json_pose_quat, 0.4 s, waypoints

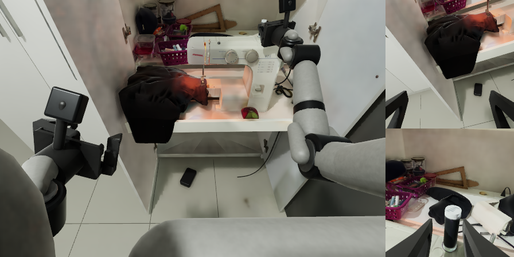R 792 -198 321, 96 27 -1, 27 -96 4, 32. L 324 255 280, 93 -6 -37, -16 -96 -25, 89. Base. Camera 62 61 558, 69 0 -72, -1 -100 -1
{"right": {"position": [0.792, -0.198, 0.321], "rotation": [0.079, -0.702, -0.111, -0.699], "gripper": 0.032}, "left": {"position": [0.324, 0.255, 0.280], "rotation": [0.056, -0.817, 0.138, -0.557], "gripper": 0.089}, "base": [0.000, 0.000, 0.000]}

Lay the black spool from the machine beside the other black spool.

{"right": {"position": [0.803, -0.194, 0.319], "rotation": [0.093, -0.704, -0.096, -0.697]}}
